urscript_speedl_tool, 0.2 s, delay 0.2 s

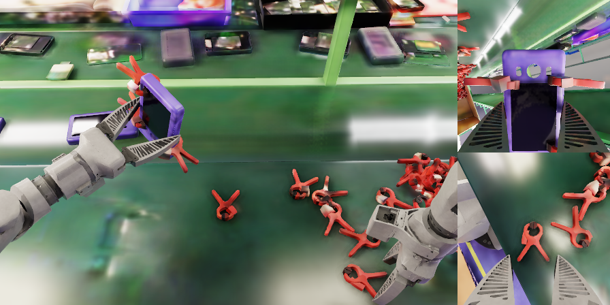R 324 774 337, -8 100 4, 45 0 89, 86. L -152 564 596, 69 0 72, -69 -30 66, 109. Camera 813, 0 75 67, 100 0 0

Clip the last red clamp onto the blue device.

speedl(in_tool([-0.001, 0.003, 0.033, 0.00, 0.00, 0.00]), a=5) # right
rq_move(72) # right
speedl(in_tool([0.000, 0.000, 0.000, 0.00, 0.00, 0.00]), a=5) # left
rq_move(107) # left
